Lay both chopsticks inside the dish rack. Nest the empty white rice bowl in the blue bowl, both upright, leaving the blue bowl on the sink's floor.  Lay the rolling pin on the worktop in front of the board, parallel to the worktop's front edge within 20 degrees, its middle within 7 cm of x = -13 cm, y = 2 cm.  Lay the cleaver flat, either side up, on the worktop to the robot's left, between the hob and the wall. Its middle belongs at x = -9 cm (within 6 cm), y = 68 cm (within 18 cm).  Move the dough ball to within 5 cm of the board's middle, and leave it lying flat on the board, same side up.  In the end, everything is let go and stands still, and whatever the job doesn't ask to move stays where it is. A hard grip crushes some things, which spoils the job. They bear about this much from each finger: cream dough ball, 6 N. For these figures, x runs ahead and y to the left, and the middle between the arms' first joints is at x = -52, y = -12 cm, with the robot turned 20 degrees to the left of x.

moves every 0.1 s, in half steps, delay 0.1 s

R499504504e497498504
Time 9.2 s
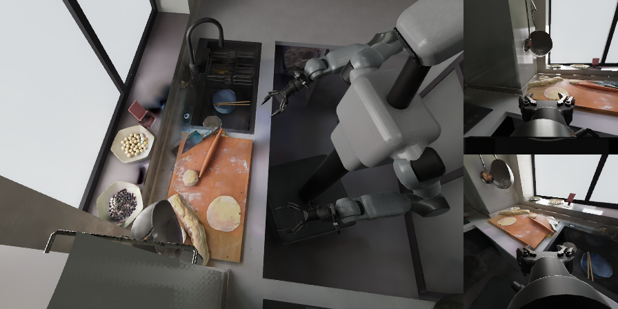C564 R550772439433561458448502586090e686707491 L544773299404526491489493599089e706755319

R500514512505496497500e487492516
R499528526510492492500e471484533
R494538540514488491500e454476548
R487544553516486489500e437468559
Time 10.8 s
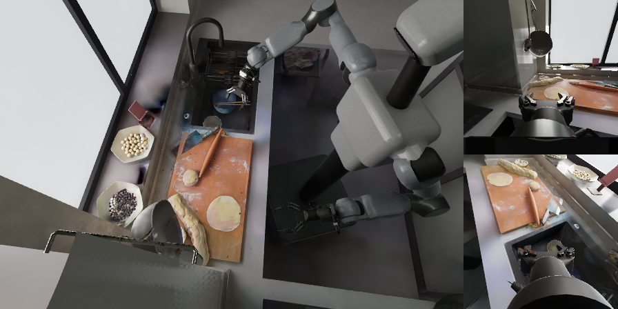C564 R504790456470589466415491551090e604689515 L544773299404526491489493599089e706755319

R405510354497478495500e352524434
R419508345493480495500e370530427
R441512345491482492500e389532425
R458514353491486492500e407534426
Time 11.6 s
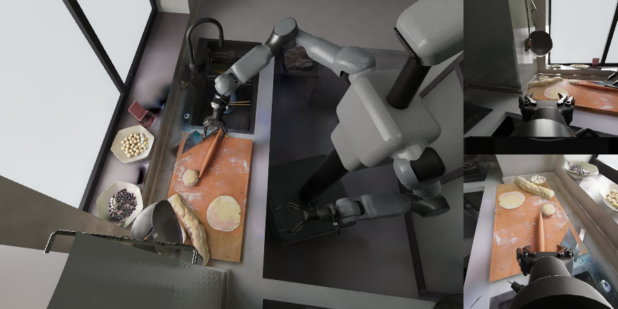C564 R481793408485587453405501532090e564699492 L544773299404526491489493599089e706755319

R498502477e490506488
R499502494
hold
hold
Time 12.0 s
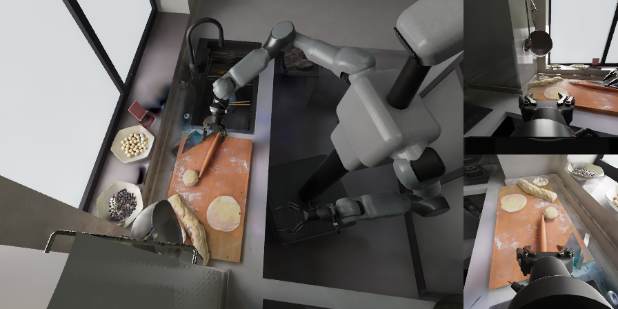C564 R481793403487587452405503531090e561700489 L544773299404526491489493599089e706755319

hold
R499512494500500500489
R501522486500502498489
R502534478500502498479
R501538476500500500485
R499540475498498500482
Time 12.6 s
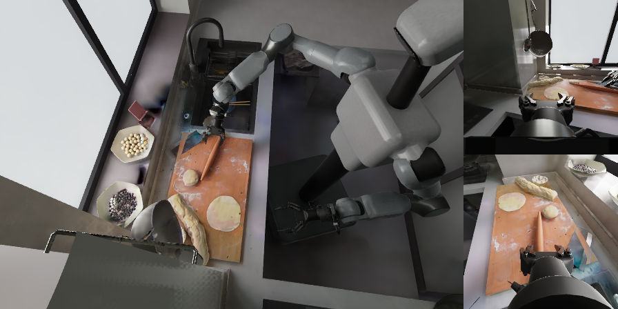C564 R480798400486587452405503532068e559702486 L544773299404526491489493599089e706755319

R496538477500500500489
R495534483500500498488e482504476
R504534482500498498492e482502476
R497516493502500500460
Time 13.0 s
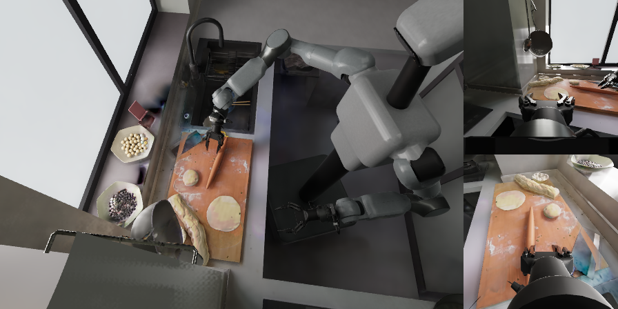C564 R479805397487587452405503532053e557705483 L544773299404526491489493599089e706755319

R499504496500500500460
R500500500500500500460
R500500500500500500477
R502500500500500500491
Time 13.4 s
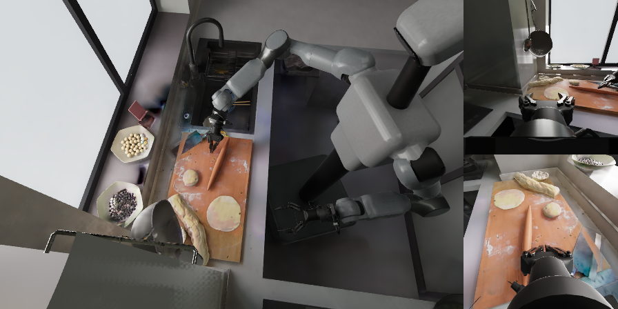C564 R479806396486587452405503532005e556704482 L544773299404526491489493599089e706755319

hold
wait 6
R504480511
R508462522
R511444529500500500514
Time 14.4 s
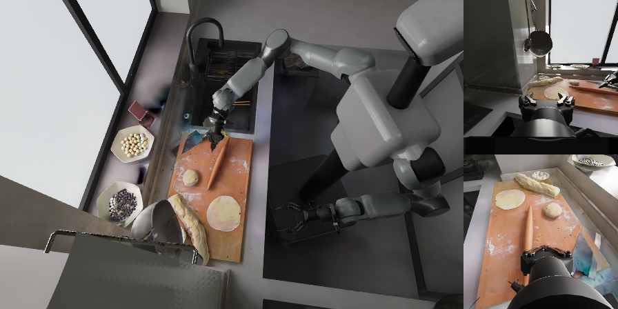C564 R480802398487587452405503532000e558703484 L544773299404526491489493599089e706755319

R512438531500498500506
R516450503500498500514
R518466479500498502509
R526484454500496502523
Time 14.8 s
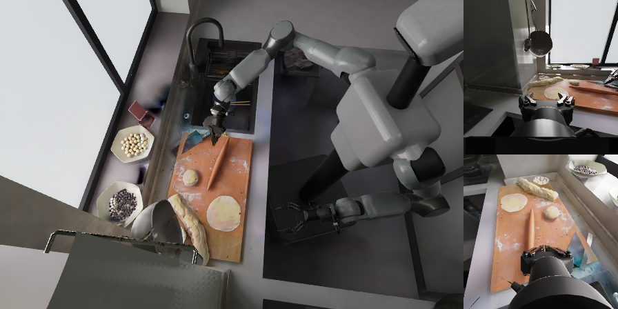C564 R484793399487587452405503531013e560698488 L544773299404526491489493599089e706755319

R526494450500496500517e488486489
R525504448498496500526e483486482
R525512448500494500518
R520514459500496500517
